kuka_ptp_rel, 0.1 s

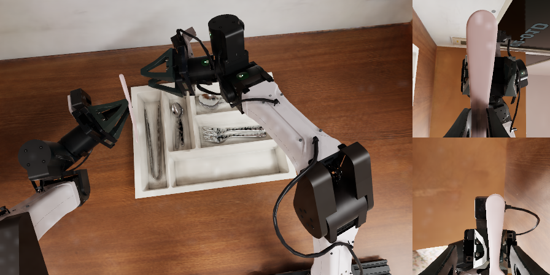R joints 20 127 105 -1 -66 68, 481 89 256, 5 99 -16, 0 -16 -99, 43. L joints 6 108 46 78 63 -108, 431 151 232, 54 -83 11, 3 15 99, 13. Camera 162 9 756, 32 -5 -95, -11 -99 1

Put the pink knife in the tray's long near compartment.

R: PTP_REL {A1 0.00, A2 -0.05, A3 -0.06, A4 -0.01, A5 0.00, A6 0.00}
R: GRIP(43.8)
L: PTP_REL {A1 0.05, A2 0.08, A3 -0.18, A4 0.22, A5 -0.03, A6 0.14}
L: GRIP(0.0)
